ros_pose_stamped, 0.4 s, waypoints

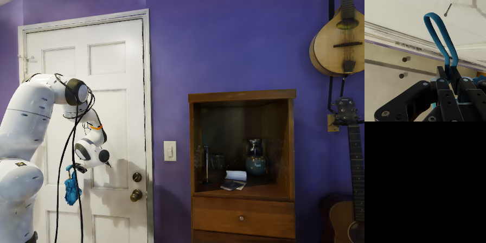R 415 490 -378, 0 96 -27, 34 -26 -90, 12. Camera -155 -722 -97, 84 55 -1, 55 -84 -2
pose: {position: {x: 0.4153, y: 0.4898, z: -0.3778}, orientation: {x: -0.786, y: -0.138, z: -0.106, w: 0.594}}
gripper: {position: 0.0125}

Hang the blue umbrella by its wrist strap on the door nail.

pose: {position: {x: 0.4149, y: 0.4880, z: -0.3770}, orientation: {x: -0.787, y: -0.138, z: -0.106, w: 0.593}}
gripper: {position: 0.0000}
